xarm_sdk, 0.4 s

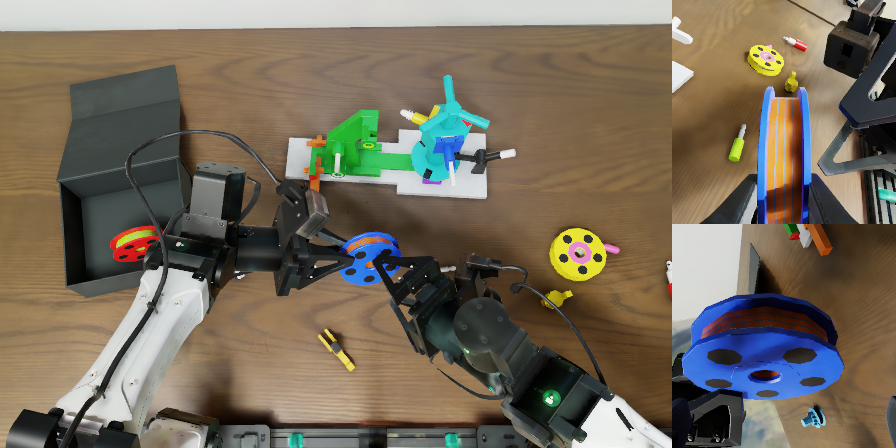R 211 -19 193, 63 64 -45, -36 -27 -89, 91. L 248 41 205, 5 -94 -34, -90 -19 39, 21. Camera 42 40 915, 33 2 -94, 0 -100 -2
right.set_servo_cartesian([210.5, -19.0, 193.3, -116.8, 3.5, -46.3])
right.set_gripper_position(842)
left.set_servo_cartesian([247.8, 41.1, 204.8, 131.3, -58.7, -33.9])
left.set_gripper_position(196)

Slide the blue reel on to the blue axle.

right.set_servo_cartesian([222.2, -7.3, 199.5, -117.3, 0.4, -44.0])
right.set_gripper_position(850)
left.set_servo_cartesian([247.7, 41.1, 204.8, 131.6, -58.5, -34.1])
left.set_gripper_position(0)
